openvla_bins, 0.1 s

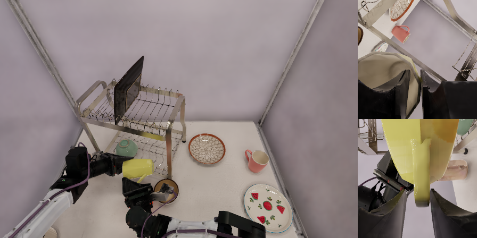R -196 242 685, -32 -62 71, 5 74 67, 30. L -205 169 744, 66 -15 74, -6 -99 -15, 13. Camera 877, 0 -69 -72

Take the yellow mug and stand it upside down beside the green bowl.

128 128 128 128 128 128 86 128 128 128 128 128 128 0
